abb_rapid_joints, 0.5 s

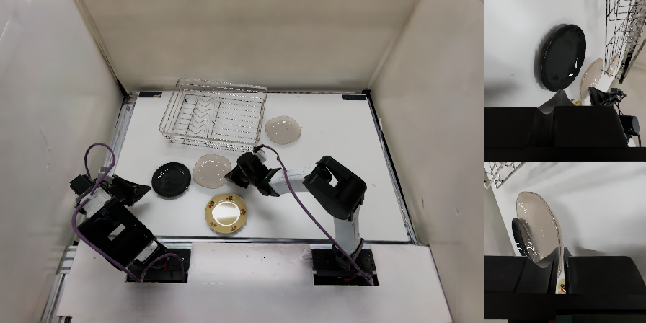R joints 51 112 56 17 7 75, 305 81 35, 59 51 -63, -21 -65 -73, 5. L joints 50 74 34 -30 47 -17, 232 373 82, 71 -30 -64, 51 -40 76, 0. Camera -172 21 943, 51 1 -86, 0 -100 -1
T_ROB_R: MoveAbsJ [50.5,112.0,56.0,16.9,7.4,75.4], vmax, fine, tool0;
T_ROB_R: g_MoveTo 4.8;
T_ROB_L: MoveAbsJ [50.4,73.6,33.9,-30.4,47.4,-16.6], vmax, fine, tool0;
T_ROB_L: g_MoveTo 0.0;

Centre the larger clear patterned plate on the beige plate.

T_ROB_R: MoveAbsJ [49.9,102.8,57.1,6.1,6.6,73.8], vmax, fine, tool0;
T_ROB_R: g_MoveTo 0.0;
